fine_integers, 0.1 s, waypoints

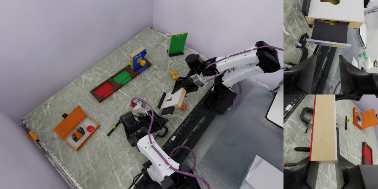R 157 -65 134, -10 97 -21, 75 21 62, 30. L 120 108 137, 0 -93 -35, -53 -30 80, 47. Camera -47 446 939, 36 -41 -84, -75 -67 0
15722,-6539,13401,-7896,-19178,-14723,3001,11995,10827,13723,18770,-5328,3684,4681

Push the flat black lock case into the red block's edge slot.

15792,-6485,13543,-7819,-19230,-14761,0,11846,10044,13877,17969,-5392,4691,3416
